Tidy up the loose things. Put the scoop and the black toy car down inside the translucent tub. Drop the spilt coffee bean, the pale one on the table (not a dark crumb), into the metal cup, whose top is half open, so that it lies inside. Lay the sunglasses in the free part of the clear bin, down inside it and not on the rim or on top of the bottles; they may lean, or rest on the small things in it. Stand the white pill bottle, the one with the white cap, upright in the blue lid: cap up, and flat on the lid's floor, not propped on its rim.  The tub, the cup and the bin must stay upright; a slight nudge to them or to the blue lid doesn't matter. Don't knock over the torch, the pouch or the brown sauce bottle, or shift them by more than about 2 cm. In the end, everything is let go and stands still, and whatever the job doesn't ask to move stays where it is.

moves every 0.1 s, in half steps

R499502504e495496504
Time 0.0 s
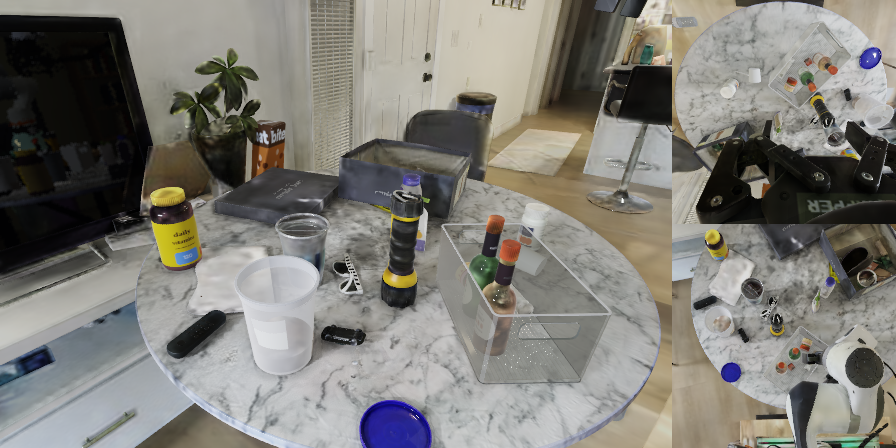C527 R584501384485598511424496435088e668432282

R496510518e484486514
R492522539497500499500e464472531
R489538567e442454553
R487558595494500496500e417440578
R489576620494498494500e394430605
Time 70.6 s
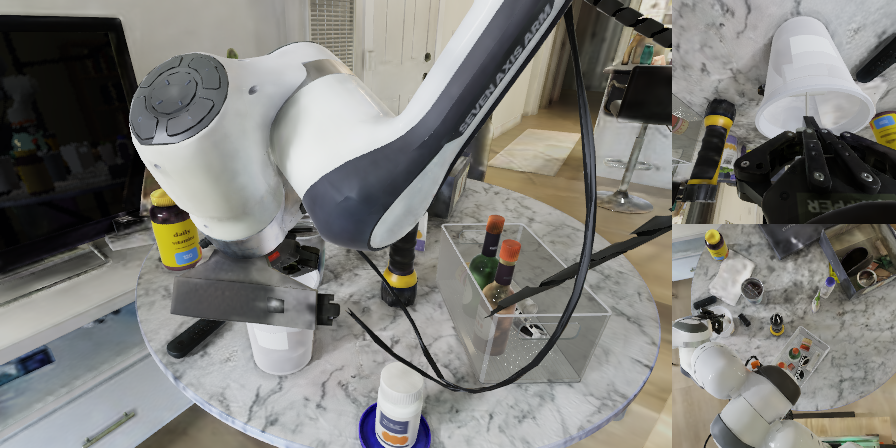C527 R480582366506580559401498514002e570455327

R502500499498500501512
R502500499498500501510
hold
hold
hold
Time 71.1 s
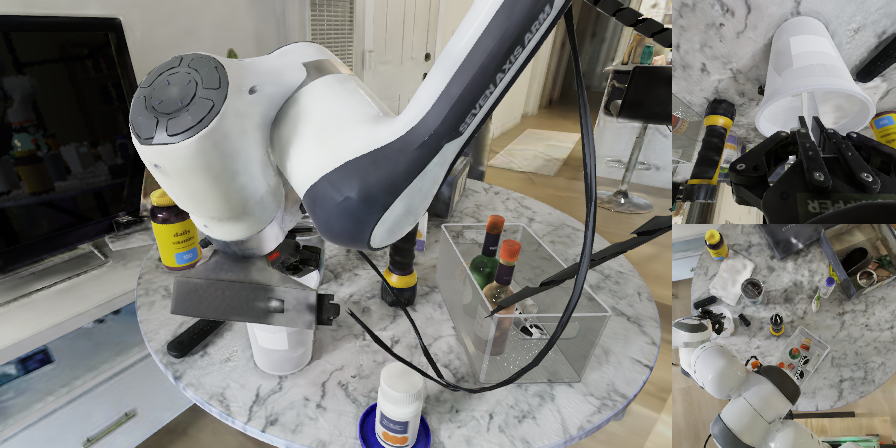C527 R480582366506580559401498514013e571455327

hold
R508458491495508510500
R513414483489518518500
R528396489484528528500
R547394495479534532500
R566418508475538534500
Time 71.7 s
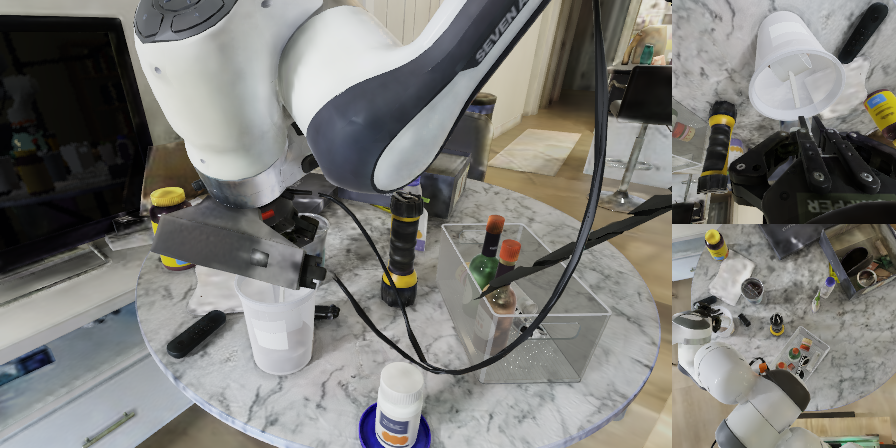C527 R479569367501584554405485526013e577447329

R579444516473540534500
R583470521473542532500
R582486523473544532500
R575502521472544530500
R568510521472544528500
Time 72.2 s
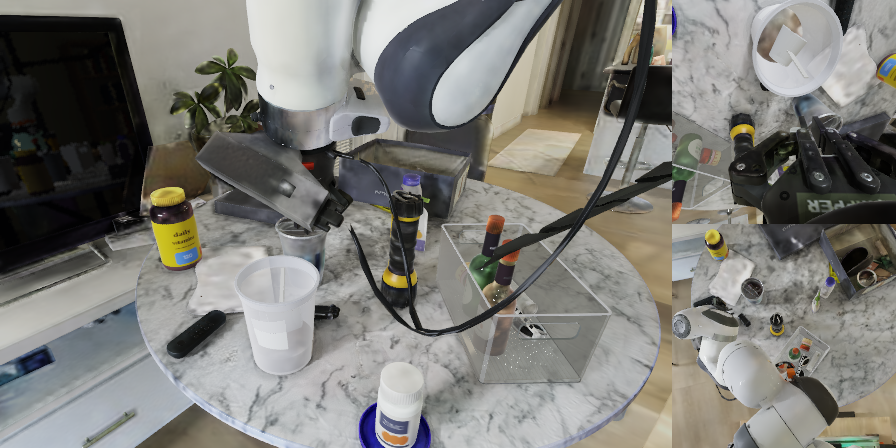C527 R489565374494591540419472552013e588437333

R559522520472544528500
R552528518473546526500
R546536516473546526540
R538542513470546525540
R530548509470546525538
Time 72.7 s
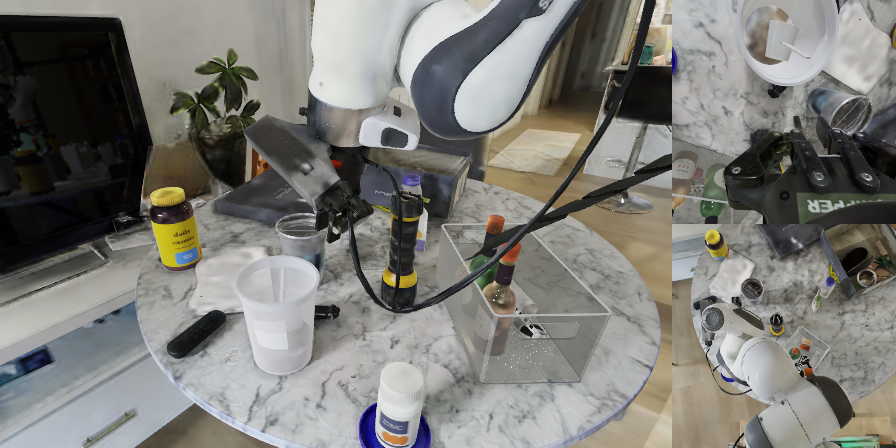C527 R497571379487595527441471576030e591436338

R523554507470548523529e489514516
R513564502469548521520e478524518
R506570498468548519511
R499576496468544517500
R495580497468544517500
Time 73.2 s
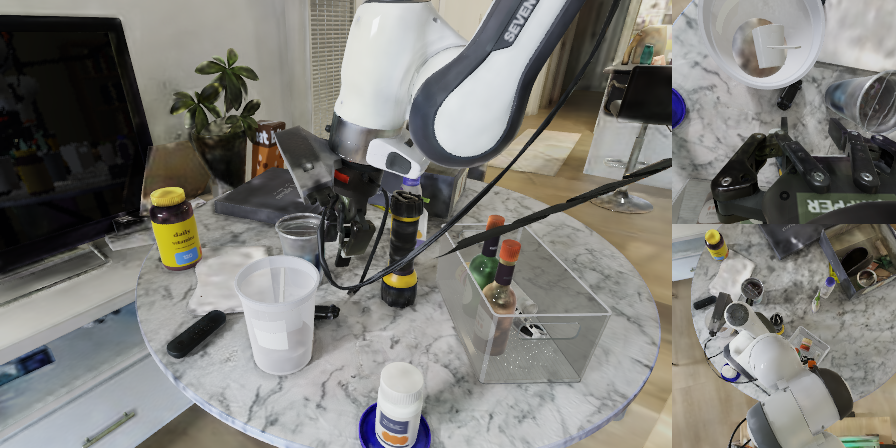C527 R499582380480597513471481594054e588440343

R490578495469540515500e468550544
R485574494472534511500e469550540
R480564492478526509500
R476550491484518508500
R477540493487514506500
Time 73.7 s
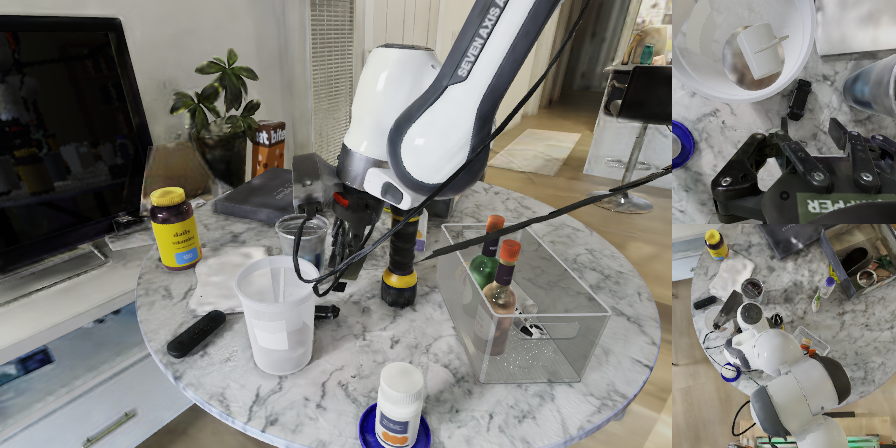C527 R499593380476597504491493599054e584447349

R480534496489510504500
R480530496491508503500
R482528496491506503500
R482528496492506503500
R482528496492506503500e484526508
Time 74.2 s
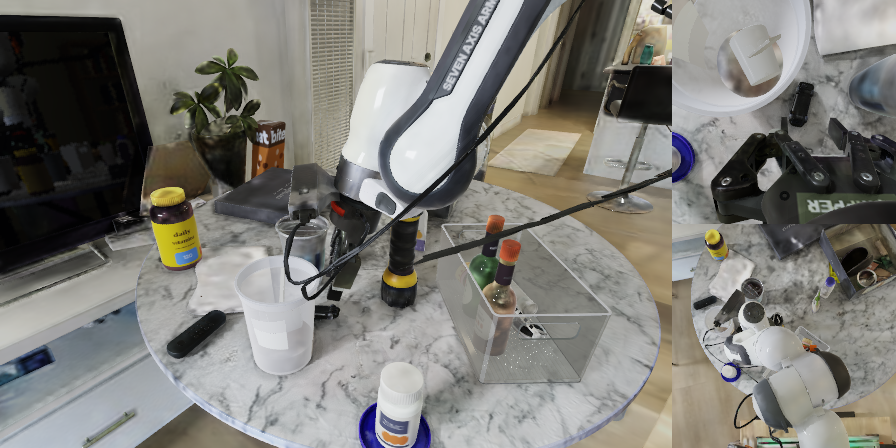C527 R498598380475597502496497600054e583451352

R484528495492506503500
R484520495494502502500
R485516492
R487510492
R487508492
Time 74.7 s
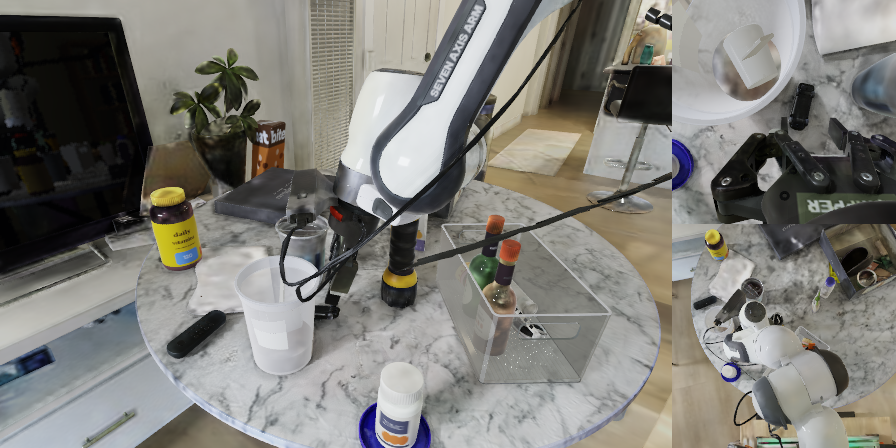C527 R497600380474597500498499600054e581453352

R489508493
R489508493
R490508495
R492506496
R497504497
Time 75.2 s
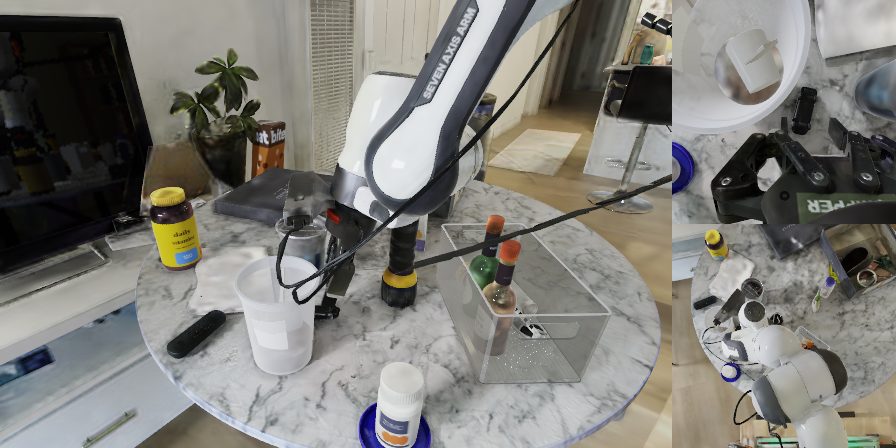C527 R495601380473596499497500600054e581454353

R499500498
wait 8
R499510498500502500500
R496520499
R493528498500504500500
R492534501
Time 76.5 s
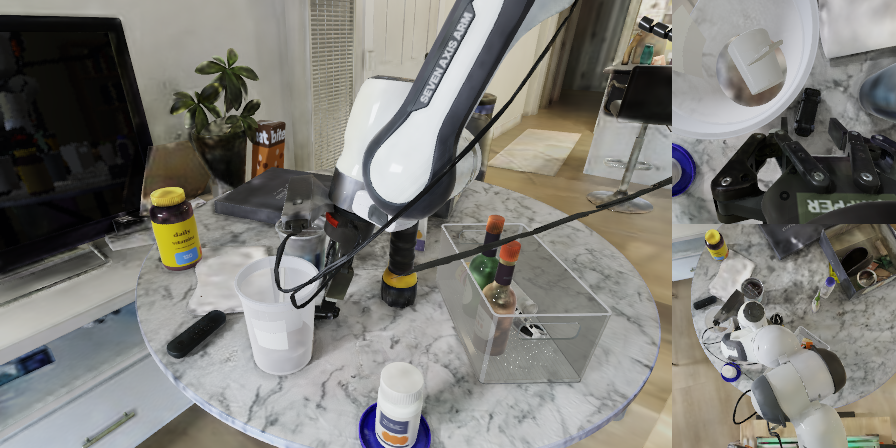C527 R495602378474597499497501600054e580455353

R491534503
R490532508
R489530510503506501500
R487528511503506501500
R487526511503506503500
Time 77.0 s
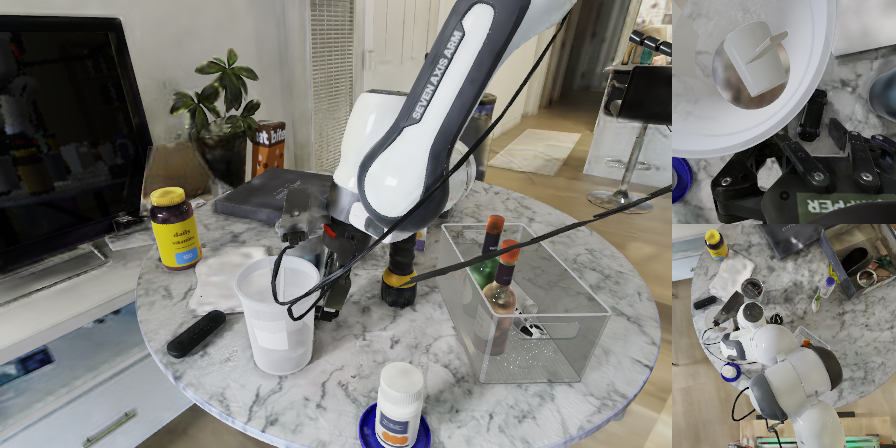C527 R494606378475597498498502600054e578458353

R488520508503506503500
R491516509503506503500e484516491
R493510511503506501500
R493508511
R493506511
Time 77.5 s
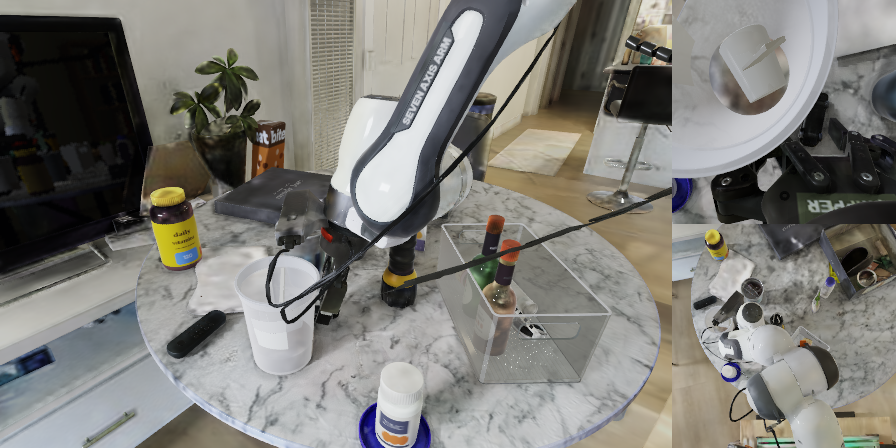C527 R493607378474597498500502600054e576459352

R497508509
R499508509
R498506507
R497504503
hold
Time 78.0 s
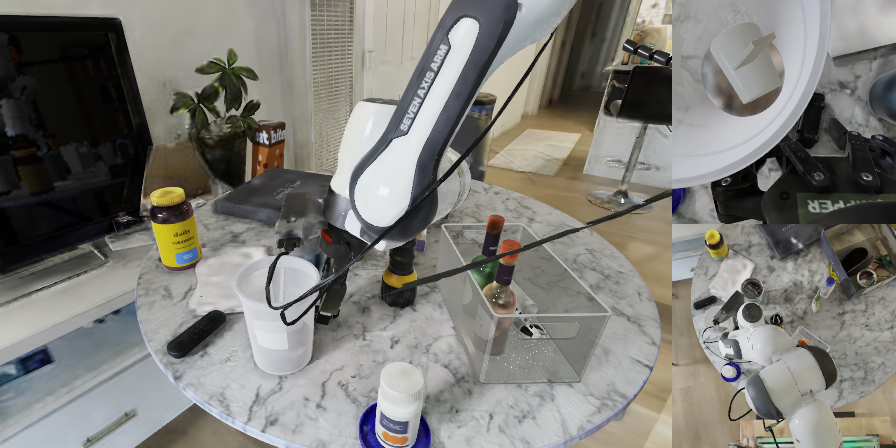C527 R493609379474597500501501600054e576460352

hold
hold
hold
hold
hold
R502498499500500500460
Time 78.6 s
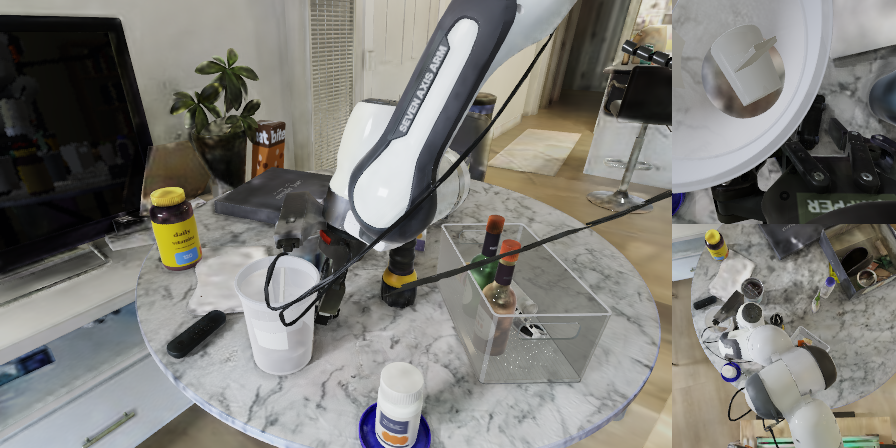C527 R493609379474597500501500600053e576460352

R502498499500500500460
R502498499500500500460
R502498499500500500460
R502498499500500500468
R504498499500500500471
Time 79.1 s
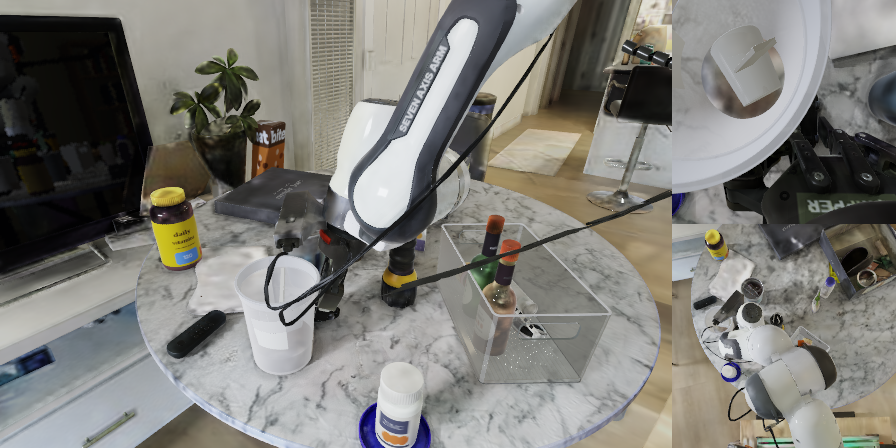C527 R493608379474596500501500600029e576460352

R504498499500500500472
R504498499500500500472
hold
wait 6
R516458503
R529418505
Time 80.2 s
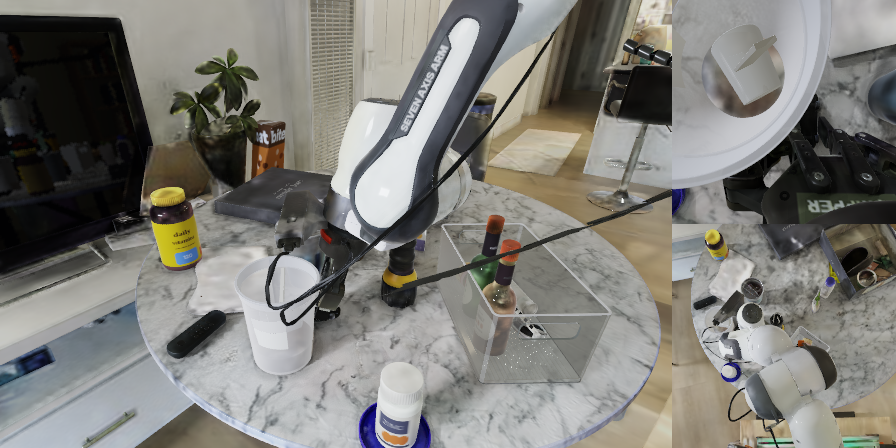C527 R493607379473596500501500600029e577458351

R541376509501494497490
R549350513500490494490
R554338511499482490490
R554334509500478487490
R534342493501472485490
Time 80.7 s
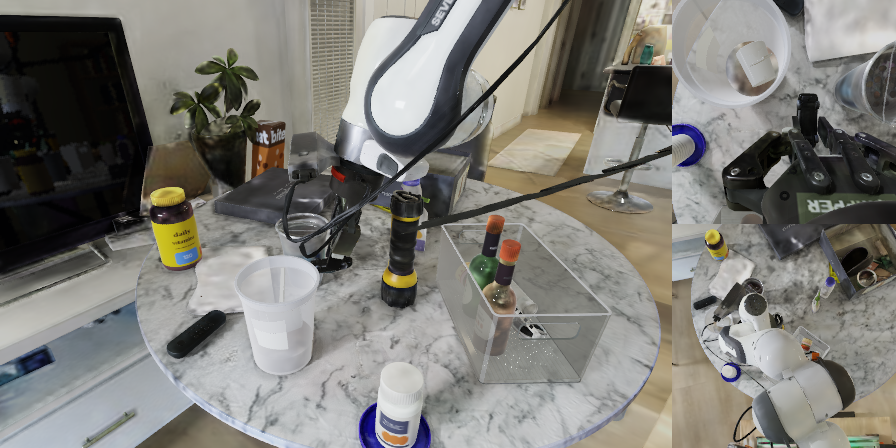C527 R498583382476597499493499600029e588442346

R513348477501470483490
R485388456503470482490
R463424445503472484490
R444454441502476487490
R453480459501484489490
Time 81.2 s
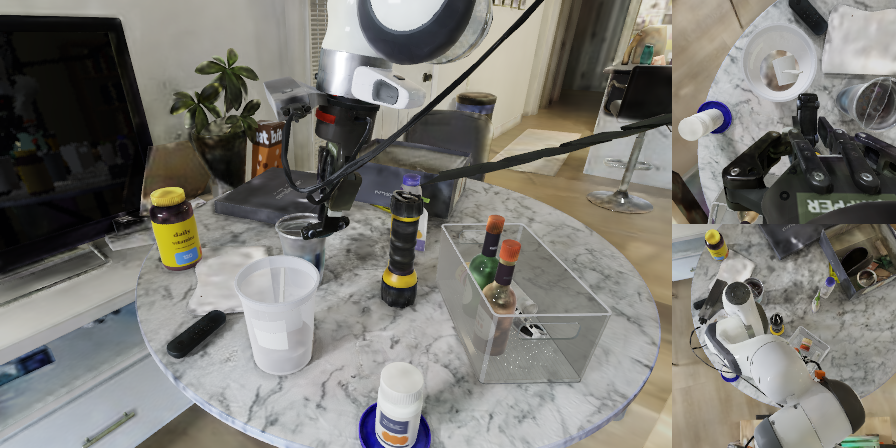C527 R495564372483598496475500597029e595433339

R454502471501490491490
R456518481501492491490
R454526484503494491490e454534501
R453528484501494491490e452536501
R456526487504496492490
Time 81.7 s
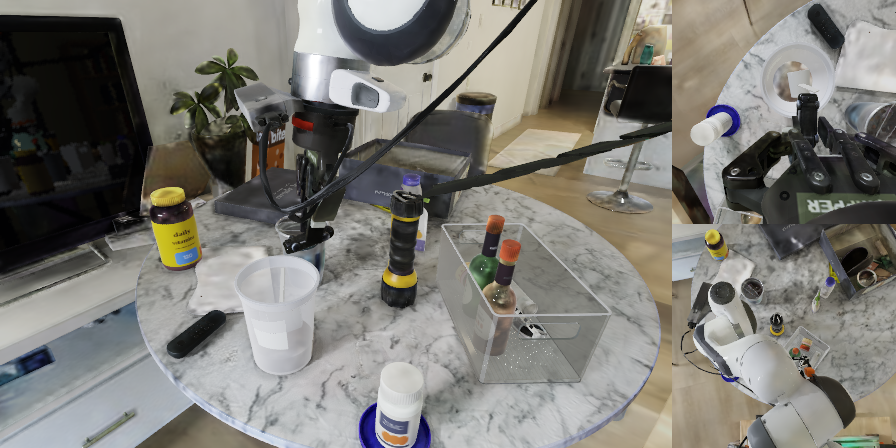C527 R490565366486599494468501595029e592435338

R460522494502498493490
R466518501502498493490
R473514507503500495490
R473514509504500494490
R475516508504500494490
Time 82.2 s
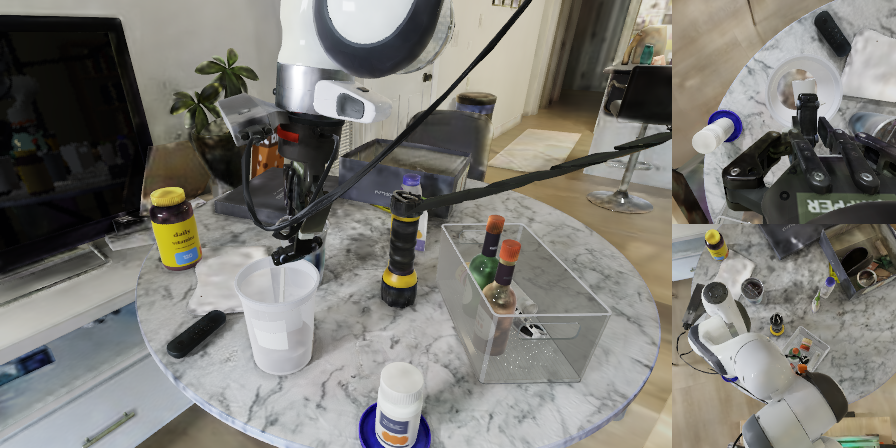C527 R487568363487599494466501594029e589438338

R475518506504500494490
R477516508504500494490
R480512511504502494490
R484508514504502494490
R486506515504504494490
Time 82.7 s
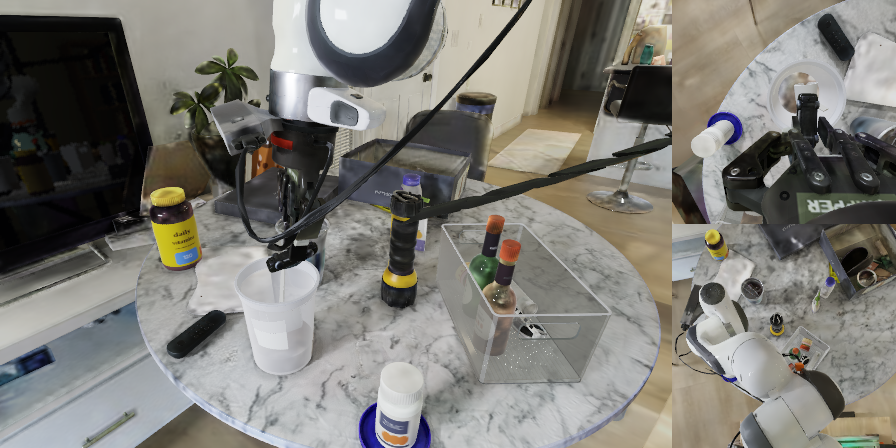C527 R485569362488599494464501593029e587439338

R487506517504504494490
R487506517504504494490
R487506513
R490506508
R493504504
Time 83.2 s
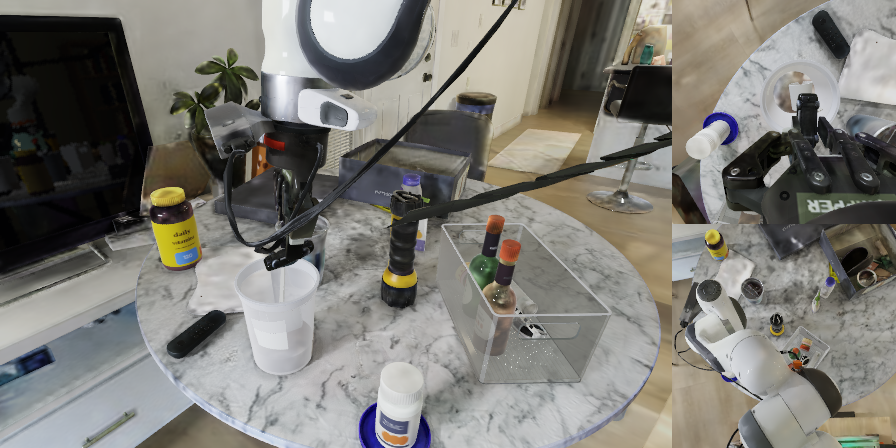C527 R484570364490599496466501594029e586441338

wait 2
R504496499
R504496499
R504496499
R504496499
R504496499
R504496499
R504496499
R504496499
R492520488
R481540481500498500490
R473554475
